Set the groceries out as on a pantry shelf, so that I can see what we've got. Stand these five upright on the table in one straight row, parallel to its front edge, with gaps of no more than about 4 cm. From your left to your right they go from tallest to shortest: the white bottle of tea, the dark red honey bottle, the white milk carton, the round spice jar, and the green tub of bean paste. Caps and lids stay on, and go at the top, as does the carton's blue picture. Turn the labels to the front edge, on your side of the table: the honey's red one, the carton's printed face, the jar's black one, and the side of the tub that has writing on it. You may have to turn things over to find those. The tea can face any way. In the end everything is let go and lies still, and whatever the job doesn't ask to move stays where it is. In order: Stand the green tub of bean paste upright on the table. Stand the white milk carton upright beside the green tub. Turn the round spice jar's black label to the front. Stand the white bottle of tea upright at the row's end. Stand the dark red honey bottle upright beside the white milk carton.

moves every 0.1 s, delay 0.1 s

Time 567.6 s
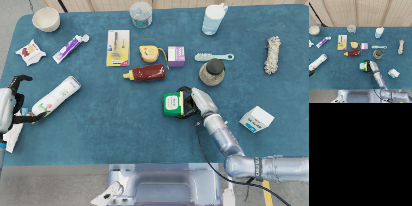C570 R519668310408538502502499600084e591593251 L415620301539574555475451584090e383560222

R500500500500500500460
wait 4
R503492500501498499490
R506485500503496497490
R512481502506493494490
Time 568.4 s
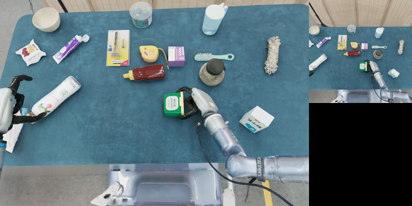C570 R520667310408539500499499600084e592591251 L415620301539574555475451584090e383560222

R516480503509490491490
R520481504512486488490
R522482503513483486490
R522484503514482485490
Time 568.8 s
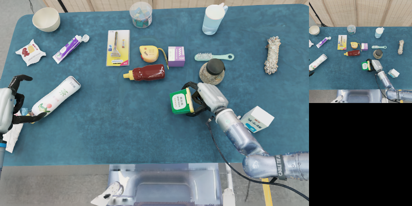C570 R527660310415552492483487598084e598583253 L415620301539574555475451584090e383560222

R520486503515483485490
R516489502516483486490
R514490502516483486490
R509491503517482486490
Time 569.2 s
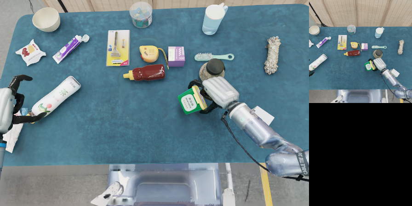C570 R535655311431571485456475586084e602574255 L415620301539574555475451584090e383560222

R505493503517482486490
R502495502516482486490
R500496502515482486490
R501497503515482486490
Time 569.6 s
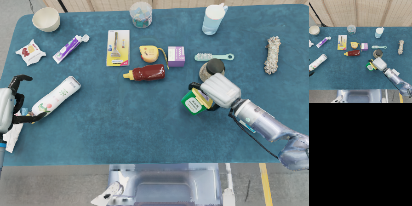C570 R537654311451586487431470566084e601571257 L415620301539574555475451584090e383560222

R501498502515483486490
R504498502515483485490
R506497502514483485490
R509498504515483486490
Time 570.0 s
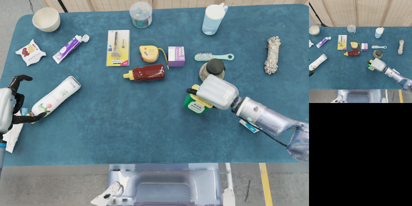C570 R539655311473596496411477540084e599568260 L415620301539574555475451584090e383560222

R510499503515483486490
R510501502515483487490
R510502502515483488490
R510506503513486490490
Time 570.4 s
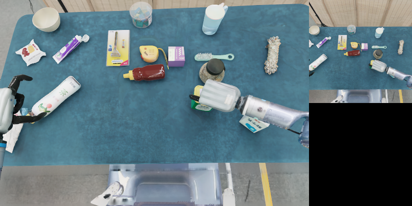C570 R543656312492599513401491514084e597566262 L415620301539574555475451584090e383560222

R506509501510489492490
R503511501506493495490
R501512500504495498490
R500506500502498500490
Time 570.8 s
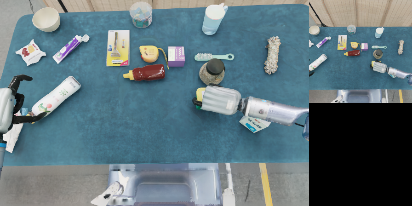C570 R546660313501597525400501500084e596570262 L415620301539574555475451584090e383560222

hold
R499498501
R499498501
R499498501
R499498501
R499498501
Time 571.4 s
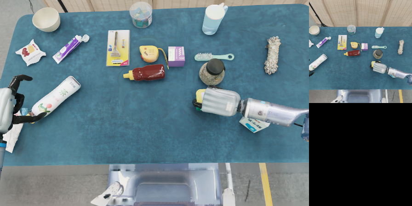C570 R546661312500597525400501499084e595572262 L415620301539574555475451584090e383560222

hold
hold
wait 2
R500503501
R500506502501501499490
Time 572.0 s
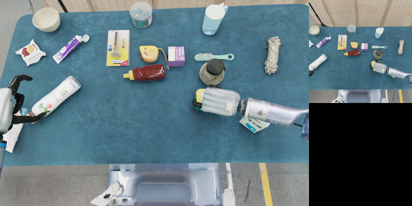C570 R546661313500597526400500499084e595572262 L415620301539574555475451584091e383560222

R499508500
R500508499
R500506499499500500519
R500504499499500500519
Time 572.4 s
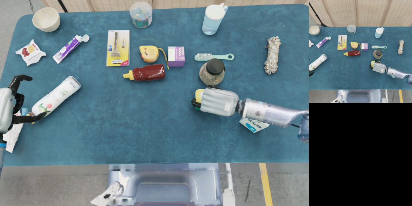C570 R546663313501596527400501500084e594574262 L415620301539574555475451584091e383560222

R500502498500500500516
R500503497499500499505
R501503497
R502503499
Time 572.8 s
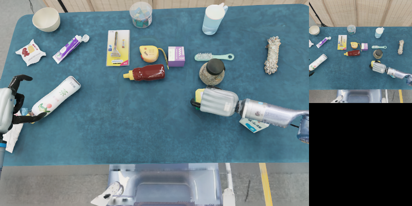C570 R546663313500596526400500500091e594574261 L415620301539574555475451584091e383560222

R501502499
R500502499
hold
hold
